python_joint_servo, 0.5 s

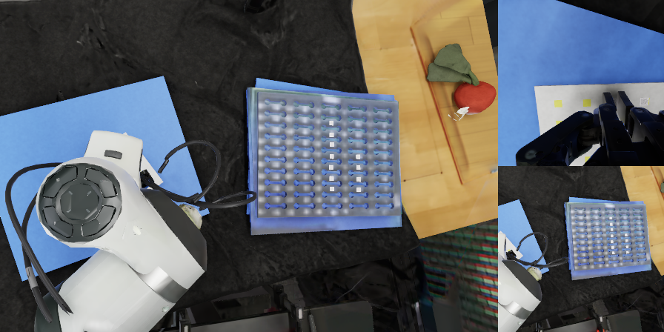R joints 13 25 19 -131 -20 153 9, 438 286 33, 2 -1 -100, -65 76 -2, 6. Camera 448 238 720, 10 -25 -96, 5 -96 26
arm.servo_j([0.220, 0.435, 0.325, -2.278, -0.352, 2.668, 0.153])
arm.gripper.move(0.006)

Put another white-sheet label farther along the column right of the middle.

arm.servo_j([0.014, 0.230, 0.351, -2.368, -0.177, 2.573, -0.030])
arm.gripper.move(0.000)
